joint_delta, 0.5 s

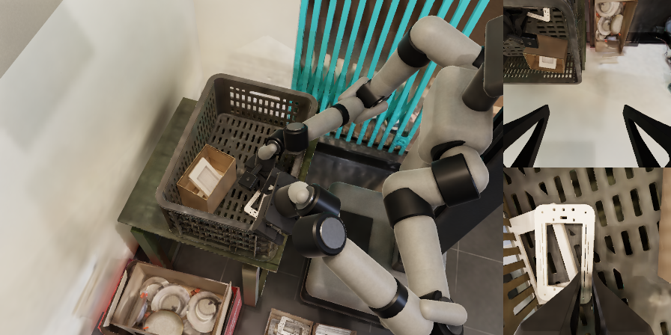R joints -13 7 -50 -104 -48 71 -73, 405 85 567, 1 36 -93, 96 -28 -9, 12. L joints 34 88 90 -120 18 -78 -92, 347 316 925, 55 -2 -84, 2 100 -1, 89. Camera 265 661 1702, 14 -49 -86, -96 -29 0

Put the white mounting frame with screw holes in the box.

R354509421504488514424488
